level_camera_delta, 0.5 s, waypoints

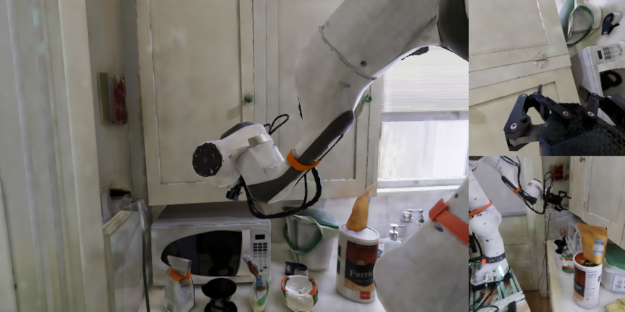R 26 158 759, 24 30 92, -24 94 -24, 88. Camera 598, 0 10 99, 100 1 0

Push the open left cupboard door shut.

done
